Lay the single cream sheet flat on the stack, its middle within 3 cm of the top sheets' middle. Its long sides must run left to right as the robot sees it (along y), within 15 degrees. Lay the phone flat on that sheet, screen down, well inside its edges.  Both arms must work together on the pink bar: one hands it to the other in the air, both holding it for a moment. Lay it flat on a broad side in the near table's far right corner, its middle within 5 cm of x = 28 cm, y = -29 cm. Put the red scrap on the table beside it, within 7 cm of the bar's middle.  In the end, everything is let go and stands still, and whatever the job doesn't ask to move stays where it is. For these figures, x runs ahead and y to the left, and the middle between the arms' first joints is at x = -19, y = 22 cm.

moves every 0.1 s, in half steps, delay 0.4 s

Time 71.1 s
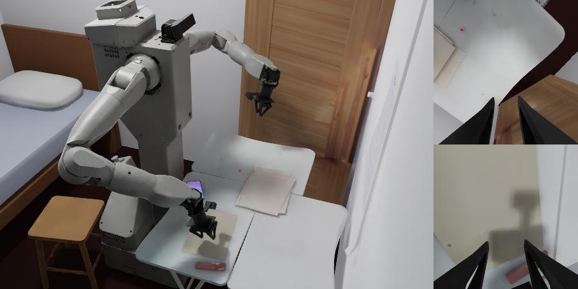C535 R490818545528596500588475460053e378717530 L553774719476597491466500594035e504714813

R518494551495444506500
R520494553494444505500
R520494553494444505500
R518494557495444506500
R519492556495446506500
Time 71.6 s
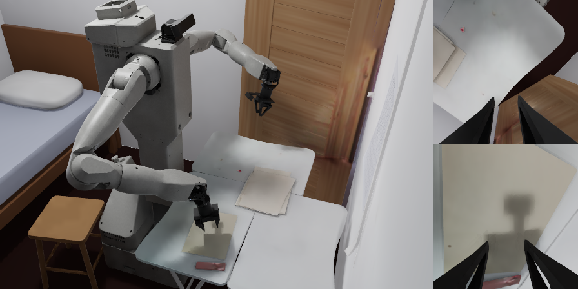C535 R493818558520598501597480510053e384725531 L553774719476597491466500594035e504714813

R521492554495446506500
R519494556495444506500
R519494556495444506500
R519494556495444506500
R521494554496444505500e540540520
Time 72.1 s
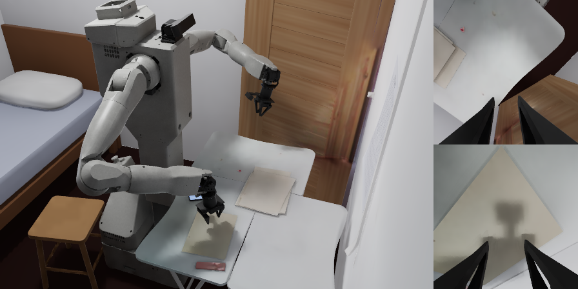C535 R495818571511599504581489558053e390733534 L553774719476597491466500594035e504714813

R519494548495450504500e538532517
R514496545495458504500
R511496532497470502500
R513494520498480501500
R507494510498490501500e518492494
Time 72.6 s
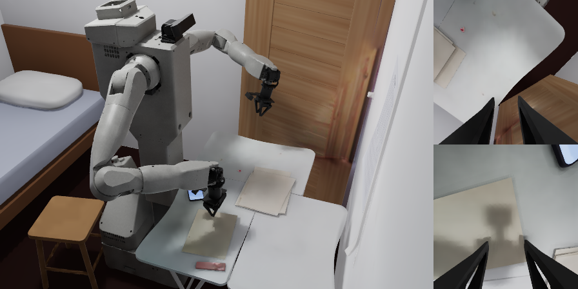C535 R497818583502600502543497590053e399742537 L553774719476597491466500594035e504714813

R504496502e511488492
R506494495
R507492492
R502496493
R504496495
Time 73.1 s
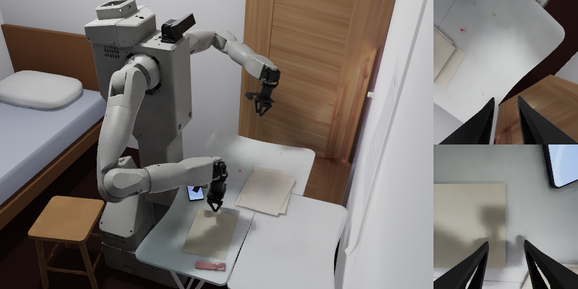C535 R498819590498600500524500597053e405745539 L553774719476597491466500594035e504714813

R502498496
hold
hold
hold
R500506497500500500486
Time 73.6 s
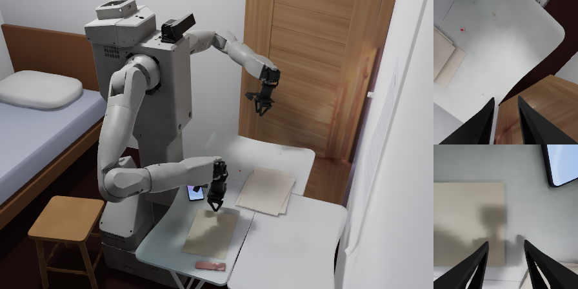C535 R499818590499600500524500597053e406744538 L553774719476597491466500594035e504714813

R502510496502500499486
R500512497502500499493
R498514494e507486490
R495516496e509482488
R501510492
R510504490
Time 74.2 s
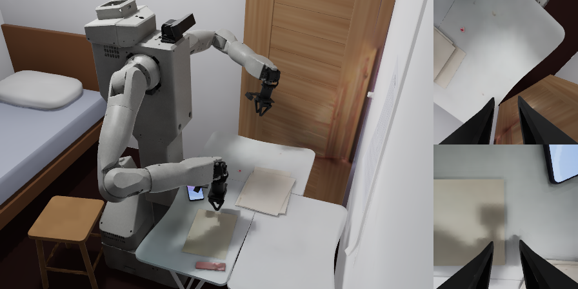C535 R500818590500600501524499597038e406744538 L553774719476597491466500594035e504714813

R505512496
R500514500e510490493
R498516501e511488492
R503512498
R508506491
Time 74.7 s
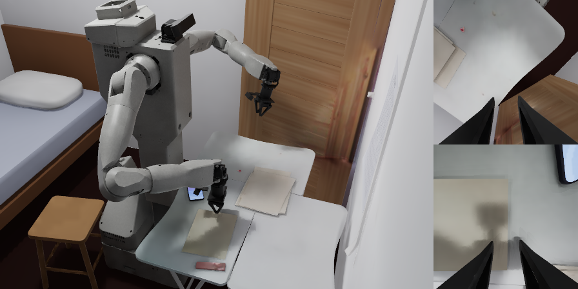C535 R500821588500600500524500597039e407742537 L553774719476597491466500594035e504714813

R502512496
R500516503
R498514501e511490494
R498516501e512488493
R500500500
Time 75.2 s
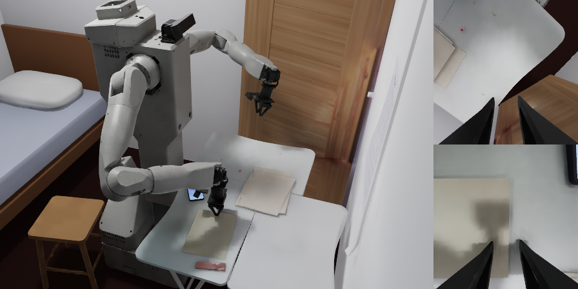C535 R499825588500600500524500597039e408741536 L553774719476597491466500594035e504714813

R500500500
hold
R496506505
R495506504500498500460
R495504504500498500460
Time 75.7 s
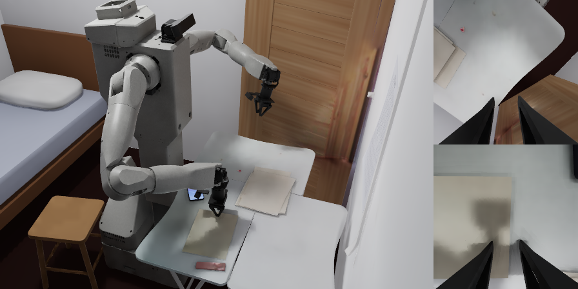C535 R500825588501600500524500597039e410739535 L553774719476597491466500594035e504714813

R493504508501500502475
R495504504500500503492
R498504504501500502492
R498504501500500500492
hold
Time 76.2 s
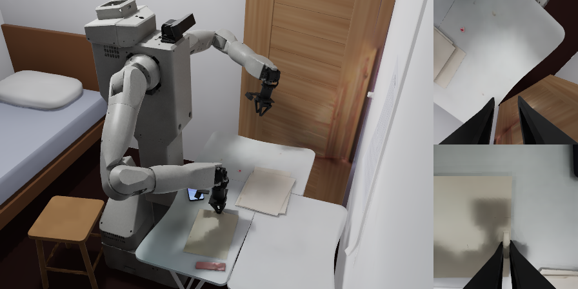C535 R501825588501600500524500597008e410739535 L553774719476597491466500594035e504714813

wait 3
R502482499
R504462499
R511424494502502499492
R520392487500504497492
R530368477498504497492
R529364478496504495492
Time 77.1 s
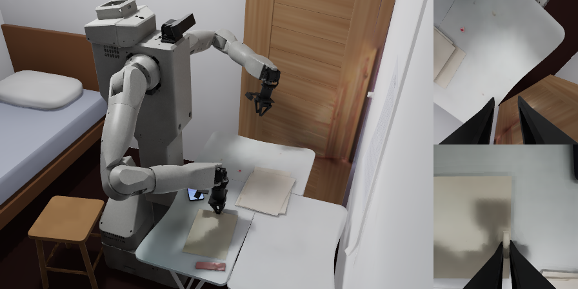C535 R500824588500600500524500597008e410738534 L553774719476597491466500594035e504714813

R526364485499504496492
R524366485499504496492
R528366481499506496492
R530366480499506496492e523436478
R545370474498506494492e533436480
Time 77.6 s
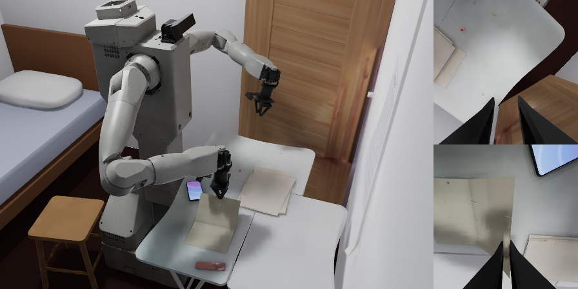C535 R502799587498600501527500596008e412730530 L553774719476597491466500594035e504714813

R554366465498506497492e541436482
R581368451498506497492e559442488
R606372435496508495492e572446493
R634400445498508494492e598462504
R654426465499506496492e622474516
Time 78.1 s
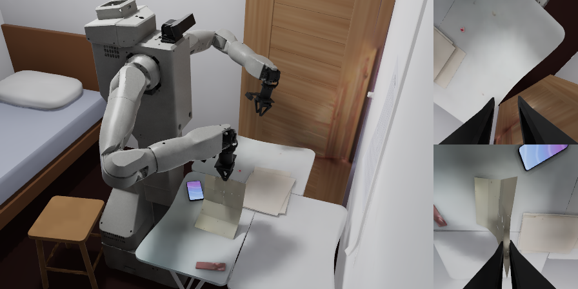C535 R508772584498600502531499595008e417719526 L553774719476597491466500594035e504714813

R643472517e632494529
R622510569e629510538
R587544609e612522543
R563566623e599528545
R549568618
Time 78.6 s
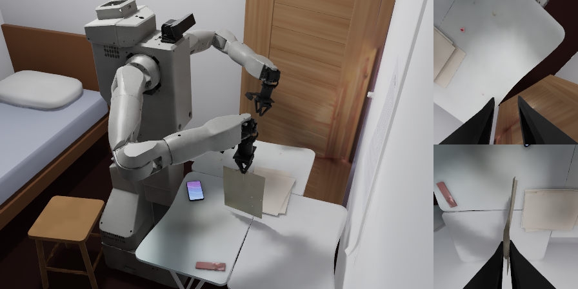C535 R528756574499600500536501593008e432712526 L553774719476597491466500594035e504714813

R543564608
R542568596
R537580595e566524551
R531590592e563522550
R535580589
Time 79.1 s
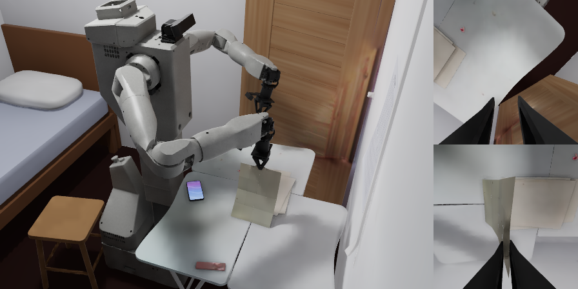C535 R546769597499600500536500593008e456717536 L553774719476597491466500594035e504714813

R545570586
R537582590
R527590590
R523590590
R525566576
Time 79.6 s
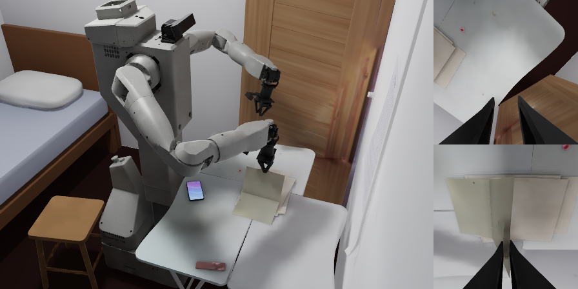C535 R555790618500600500536500593008e471726550 L553774719476597491466500594035e504714813

R522548563
R520538553
R521532544
R521530544
R522528549
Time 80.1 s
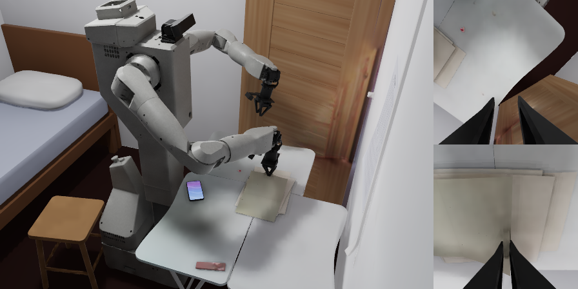C535 R561811638499600500535500594008e481737567 L553774719476597491466500594035e504714813

R514524549
R512518543
R510508523
R505500506
R503496498
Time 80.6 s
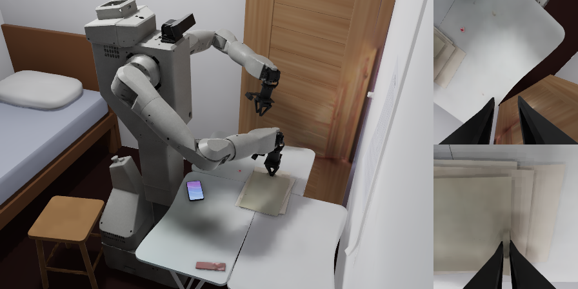C535 R566819648499600500536500593008e486741578 L553774719476597491466500594035e504714813

R502496496
R504496495e493508498
R505496496
hold
hold
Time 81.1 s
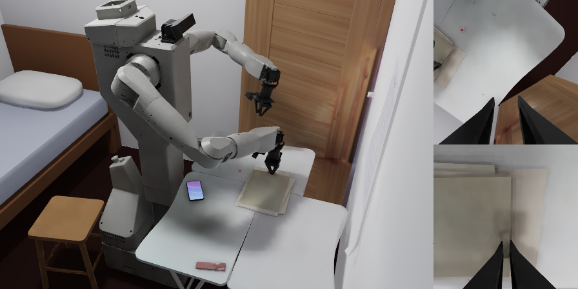C535 R567821653499600500535500594008e488742583 L553774719476597491466500594035e504714813

hold
R499480498500500500540
R498462497500500500540
R462458486506514501540
R430462473508526504540
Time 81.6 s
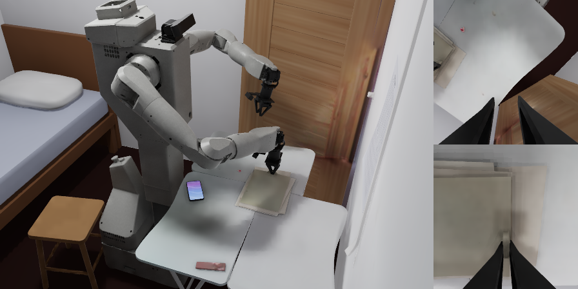C535 R568821653500600501536499593008e487743581 L553774719476597491466500594035e504714813

R395484454509532508539
R378510444510536510524
R366516445511538512508
R366510448511538512500
R369502449513538510500e381512419
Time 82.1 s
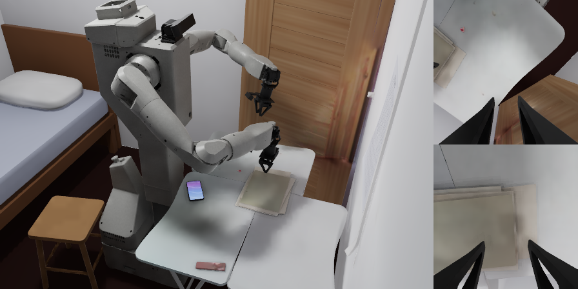C535 R559812651499600505546496589073e481743574 L553774719476597491466500594035e504714813

R366502448513540510500e374508422
R368504447513540510500e369502426
R402506463507528510500e406500451
R404506462506528508500e404496455
R440502477505518504500
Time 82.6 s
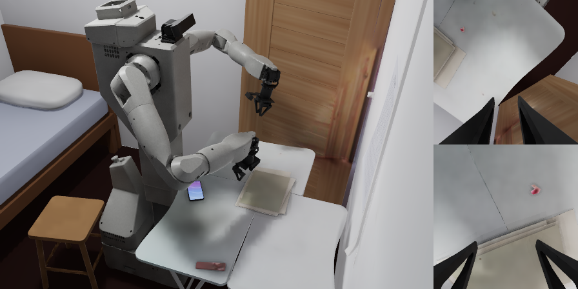C535 R530813640493599515570494571088e459747555 L553774719476597491466500594035e504714813

R429500476506520505500
R449502478504516505500
R426500475506520505500
R445504476505516504500
R422502473508520507500
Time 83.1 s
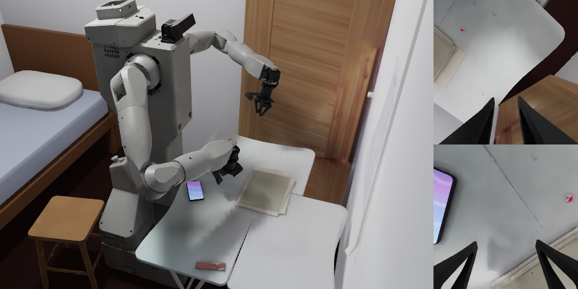C535 R508814632492597523585495552088e436746543 L553774719476597491466500594035e504714813

R445502476504518505500
R428500471505520506500
R446502478504516505500
R434502475505518506500
R424502469506524508500
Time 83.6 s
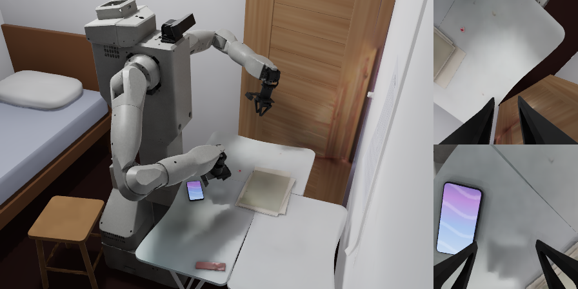C535 R494814626492595530592495538088e421742537 L553774719476597491466500594035e504714813

R429500476505520506500
R444504475502514506500
R478502491501508502500
R496498498
R506496501
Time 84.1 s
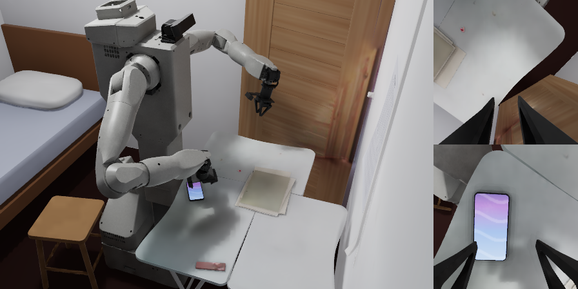C535 R475814620493593536598500520088e404734532 L553774719476597491466500594035e504714813

R504496502
R504498502
R504498502
R504498502
hold
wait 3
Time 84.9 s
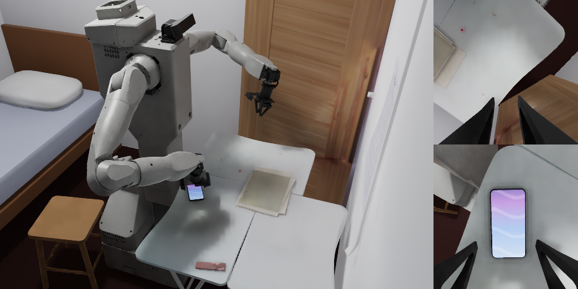C535 R473815619493593537599500516088e399730531 L553774719476597491466500594035e504714813

R500514503500498500500
R500528507500496500500
R501538512
R496544515502498499500
R494536515
R492526509
R496518505
R498518504
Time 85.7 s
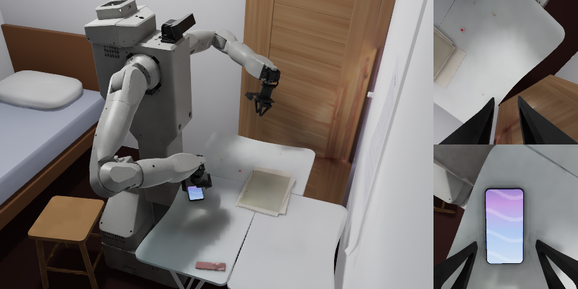C535 R474819620494593537598499518088e400733532 L553774719476597491466500594035e504714813

R495514504
R495508504
R497504500
R497504500
R497504500
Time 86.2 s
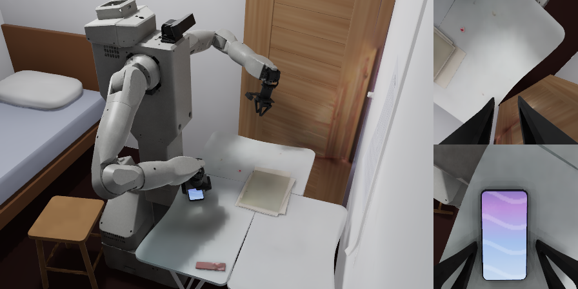C535 R474824622494593537598499518088e401736533 L553774719476597491466500594035e504714813

R497504500
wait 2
R500506500500498503500
R500500500500500500500
R500500500500500500500
R499498498
hold
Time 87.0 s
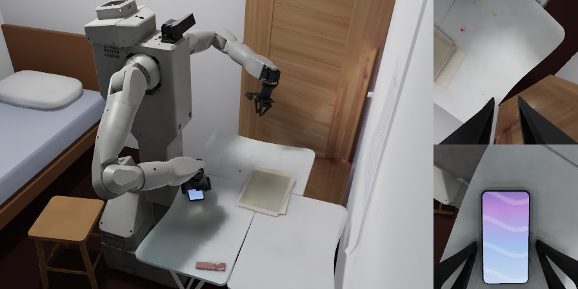C535 R473825622494593537598499518088e401737534 L553774719476597491466500594035e504714813

R499500498500500500460 L500500500500500500540
R499500498500500500460 L500500500500500500540
R502498499500500500460 L500500500500500500540
R502498499500500500460 L500500500500500500522
R500500500500500500460 L500500500500500500510
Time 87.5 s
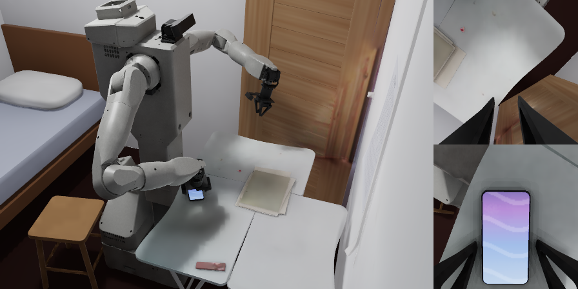C535 R473825623493593537598500519081e401737534 L553774719476597491466500594042e504714813

R500500500500500500460
hold
hold
hold
R501482502 L495498486495496506500
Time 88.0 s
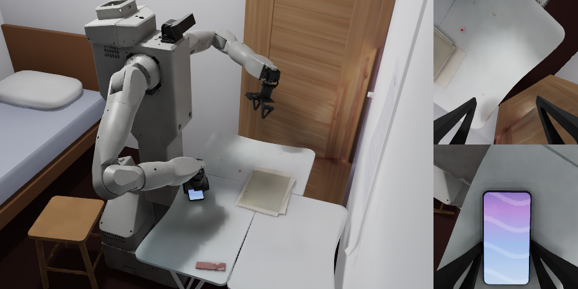C535 R473825623493592537598500519071e401737534 L553774719476597491466500594089e504714812

R503462500 L492498476490490513500
R516448508513506500490 L486498455481482524500
R538442511528512501490 L480498437474478532500
R554448512540518500490 L478498427470476537500
R555452514545520504490 L476498425470474540500
R555454514548520504490 L476500425471472542500
R554454519549520506490 L475500426471472542500e502530483
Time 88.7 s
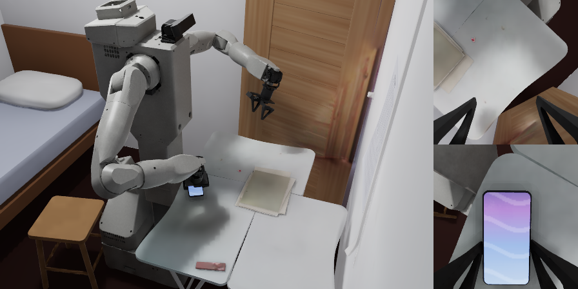C535 R476816625494588547599499515071e401735533 L550773711462590476456505590089e505717811

R558454521549522506490 L474500425471474542500e500532483
R561452524551520504490 L476498428471474542500
R559448528552520503490 L476498425470474543500
R559450526551520504490e503548528 L472502426470474543500
R559450526551520504490e502554533 L472504426471474542500
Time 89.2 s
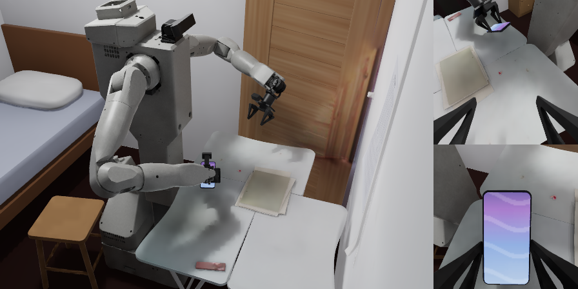C535 R489805629503563577600500497071e401735533 L545771694445564446435508576089e506725807

R556450531554520505490 L470500427471474542500
R553454530554518505490 L472500426470474543500
R556450528552520503490 L470500427470474543500e460576470
R562446526552520503490 L472500426470474543500e452582463
R560444527552520503490 L468500424468474544500
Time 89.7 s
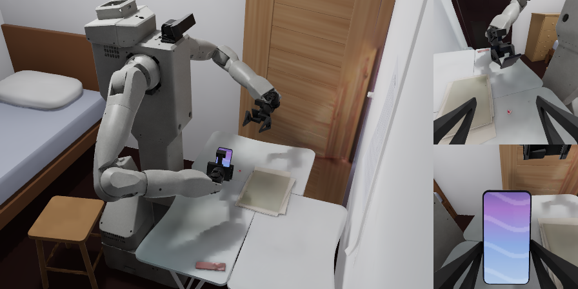C535 R506791634519523595597508479071e402744538 L539770675445524420417499556089e503736802

R554452525546518501490 L466502431470478540500
R545456524540514500490 L470502440475482534500
R530470517530510500490 L480500457482486523500
R521476512520506500490e502532536 L486500471488490517500
R511484504510502500490 L493498488493496508500
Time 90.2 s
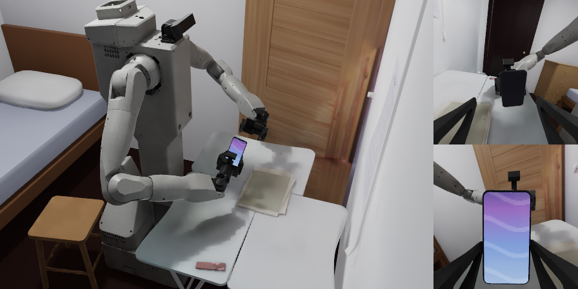C535 R521779639537481591592525468071e405756548 L535768657465484408410480537089e495752795

R504492502 L498498494
R497498502 L502498499
R497494502
R498494501
R498494501
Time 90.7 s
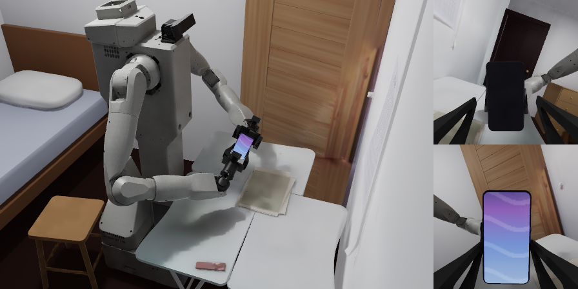C535 R527773642544466583589532467071e406764556 L531768648478468408411469532089e488761790

R498494501
R500496500
R500496500
hold
hold
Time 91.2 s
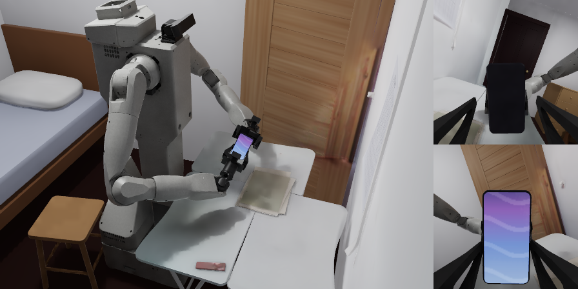C535 R527774642543465583589532467071e406764556 L531768648478468408411469533089e488761789

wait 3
L495496486
L490490473500500503500
L488486461
L484482455
L484486459
L486488468
L492494483
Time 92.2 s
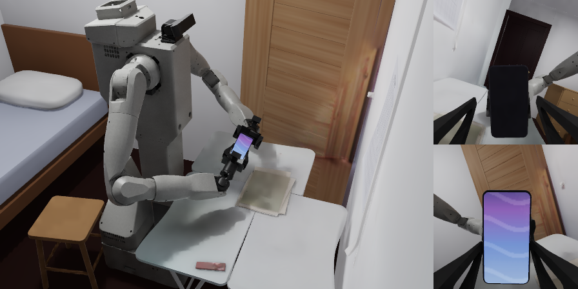C535 R527773642543465583589532467071e406765556 L531767646479468408410469532089e488762788

L495500494
L496502498
L496504498
hold
hold
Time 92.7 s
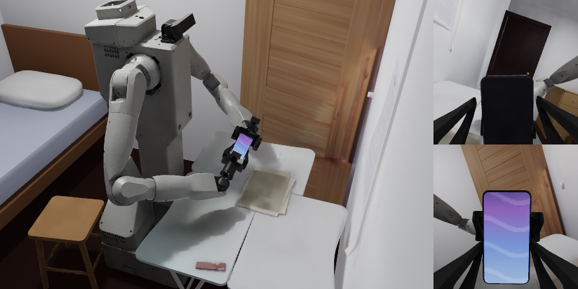C535 R527773642543465583589532468071e406765556 L529764639478467408411469532089e489765784

hold
L500500500500500500460
L500500500500500500460
L500500500500500500460
L500500500500498500460
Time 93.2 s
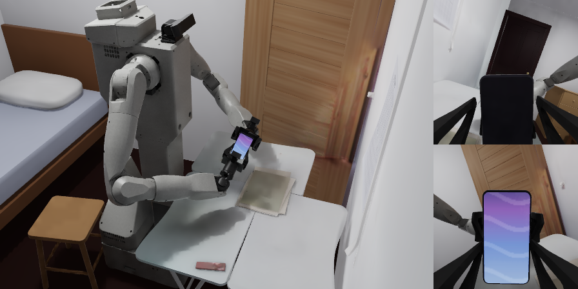C535 R527773642543465583589532468071e406765556 L529764639478467408411469532089e489765783

L500500500500498500460
L502500499500500500460
hold
hold
hold
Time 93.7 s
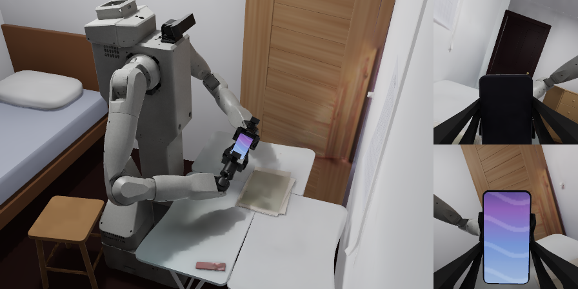C535 R527773642543465583589532467071e406765556 L529764639478467408411469532070e489765784

hold
R501500502500500500519
R501500502500502500519
R500500500500502500517
R500504500
R500506497 L498496501
R500504497 L498496501
hold
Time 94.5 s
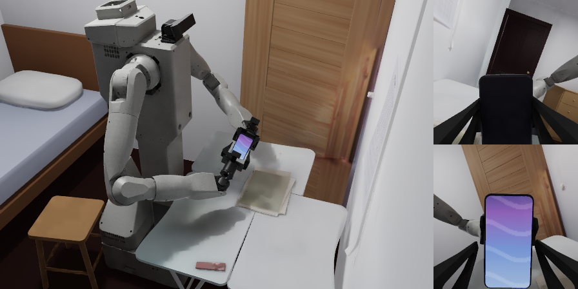C535 R527772643543464583589531468087e406765556 L528765639478468408411468532070e489765784

R496506488
R490510477
R480516457 L505508496508500494490
R472524439 L511520492516502491490
R467516420 L521538484528506481490
R466504408 L533552480539508476490
R465490401 L543560478547510470490
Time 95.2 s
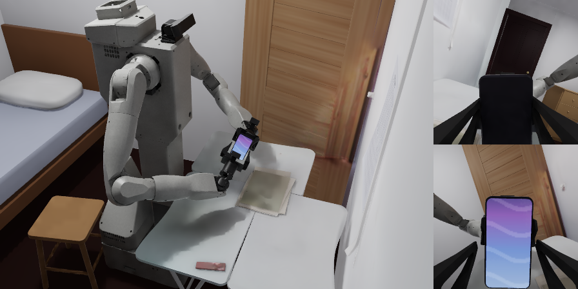C535 R526772641542463583589531468088e405763555 L528765638478469408411468532070e490765783

R467484402e456456468 L548556477549510468490
R466482405e458458471 L546554475548510467490
R464486409 L546554475546510468490e556484458
R463488418 L547554472547510470490e556488448
R467486417 L539556468546510471490
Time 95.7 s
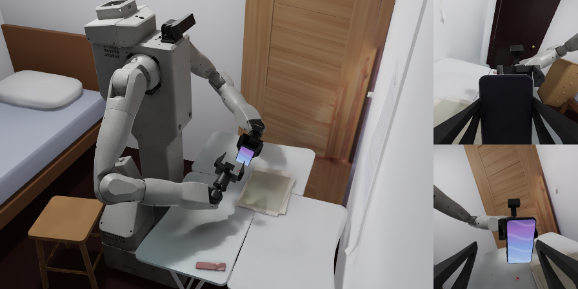C535 R518772620543463583589531467088e397755547 L532778634468504405408475531070e500761780

R475486426 L539554468546510471490
R480490440 L544552469547510470490
R484494459 L546550468546510468490
R488498471e489492498 L548550467548510467490
R494500485e492500503 L548546467546510468490
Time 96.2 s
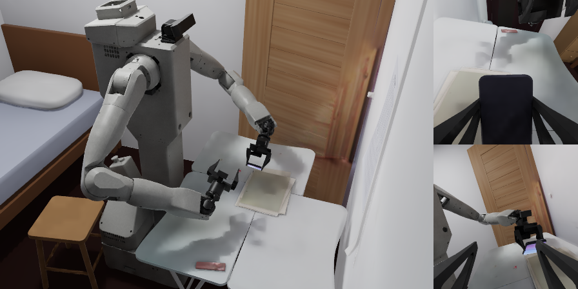C535 R511766599543463583589531467088e389744540 L541795629466552421406487532070e514756769

R495504496 L546540468544510469490
R495506504 L538532471532508476490
R497504502 L532526476523506480490
L520530487511502492490
L516536498505498496490
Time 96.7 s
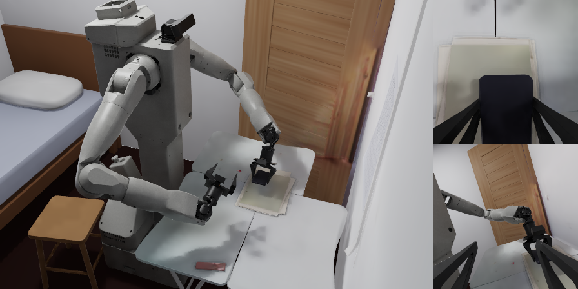C535 R509764590543464583589530466088e386739538 L550813624480589459408497539070e528750750

L509534506
L504528505
L505516504
L506506501
L504504499
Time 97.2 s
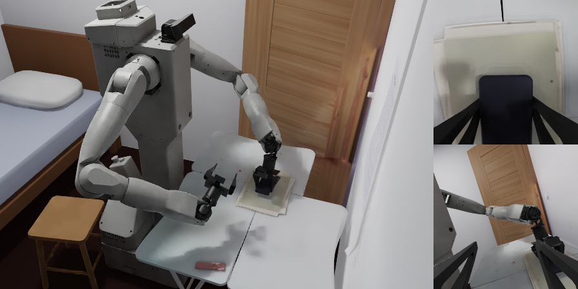C535 R508764590544464583589531466088e386739538 L554819620485594468409500542070e533747739

L506504501
hold
hold
hold
R500500500500498500460 L501502502502500499521
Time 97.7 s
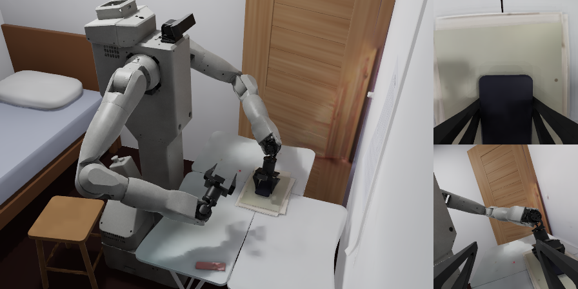C535 R508764590543464583589531467088e386739538 L554821621485594468409499541070e532748740

R500500500500500500460 L501500502502500499521
R503500500499500498460 L501500502500500500519
R502500499499500498481
hold
hold
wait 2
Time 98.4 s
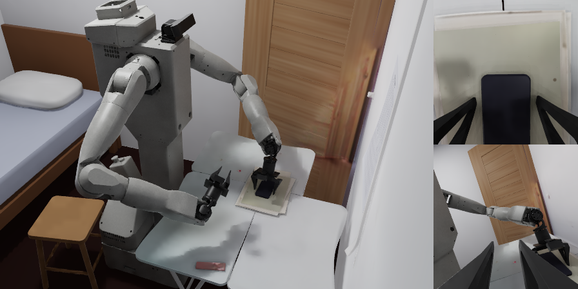C535 R508765591543464583589531468035e386739538 L554821620486594468409500541089e532748739

R502508513492496499500 L500482500
R506516525483492498500 L500466500
R514526545469488496500 L500442527
R519532558458484491500 L504426555
R522534569453478490500 L507434595
R525534574450478490500 L511448617
R526534575450478490500 L505456626
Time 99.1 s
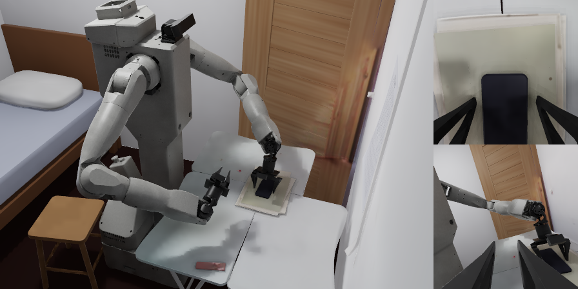C535 R508769594539472588591527468033e388740538 L553818621485594469409500542089e532747742

R524532575450476490500 L501454627
R525534576450478490500 L498452624
R528532577449478488500e562534519 L498450627e465452616
R526534578450476490500e568536524 L499450631e458448617
R524534582451476492500 L495452634e451444617
